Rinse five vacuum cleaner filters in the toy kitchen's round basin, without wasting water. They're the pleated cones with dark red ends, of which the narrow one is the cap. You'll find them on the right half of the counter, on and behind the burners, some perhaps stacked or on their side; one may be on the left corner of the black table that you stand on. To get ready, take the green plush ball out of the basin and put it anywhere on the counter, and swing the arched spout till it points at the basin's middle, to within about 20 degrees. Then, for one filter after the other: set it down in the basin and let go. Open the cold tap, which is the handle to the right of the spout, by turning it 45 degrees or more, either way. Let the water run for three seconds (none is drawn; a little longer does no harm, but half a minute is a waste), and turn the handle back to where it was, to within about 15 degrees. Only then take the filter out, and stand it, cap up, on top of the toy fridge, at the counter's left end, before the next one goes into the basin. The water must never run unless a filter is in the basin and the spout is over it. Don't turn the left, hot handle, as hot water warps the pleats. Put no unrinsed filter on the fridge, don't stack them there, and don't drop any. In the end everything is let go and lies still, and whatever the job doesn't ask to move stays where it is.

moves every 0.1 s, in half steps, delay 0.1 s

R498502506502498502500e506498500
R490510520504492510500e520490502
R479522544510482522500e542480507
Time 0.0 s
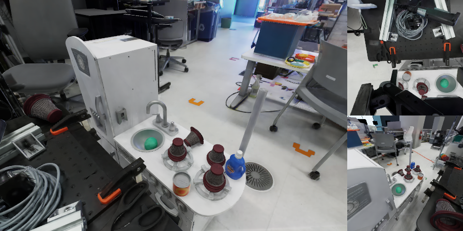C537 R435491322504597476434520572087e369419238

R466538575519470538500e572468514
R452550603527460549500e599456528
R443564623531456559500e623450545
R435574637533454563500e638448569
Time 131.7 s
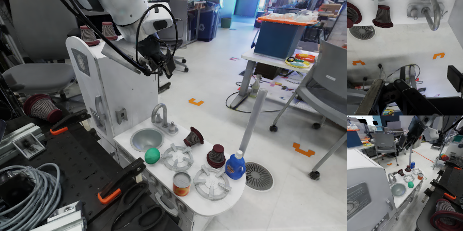C537 R494564389530584546424492565065e408432324

R566552495502508498500
R572558490502508498500
R562546495502506498500
R566550493502506498500
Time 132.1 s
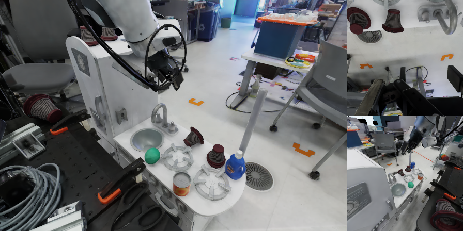C537 R501573385532585543427493568065e411439330

R568552492502506498500
R572558490502508498500e517574542
R562544495502506496500e513562536
R564548493500506496500
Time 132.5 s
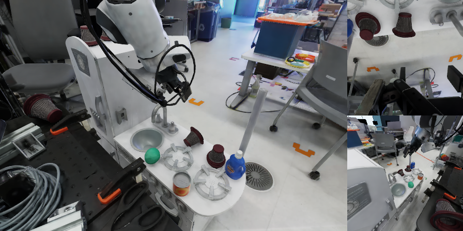C537 R508581381534585540431493572065e414446335

R566552495500506496500
R572558490502508498500
R564546497502508498500
R566550493502508498500
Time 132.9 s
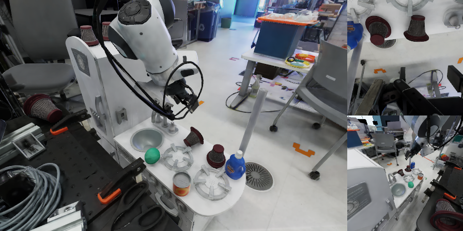C537 R515590377536586537433496574065e418455338

R568554494502510500500
R572560492504512500500
R560550499504510500500
R560556499504510500500
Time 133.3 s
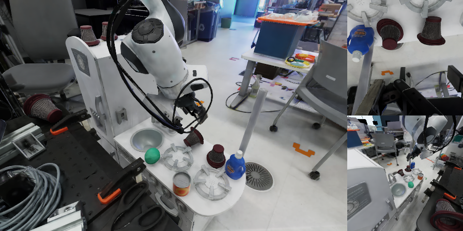C537 R522598372538586534437498577065e422463340

R562560501502510500500
R566566499502512500500
R558552503502510500500
R560558505502510500500
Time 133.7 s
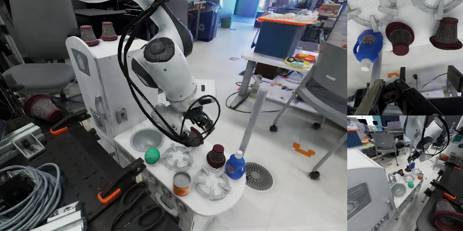C537 R529607369540586532441498580065e427473341

R562564509500510500500
R566570513500512498500
R558558511498510498500e528588493
R554556515498510498500
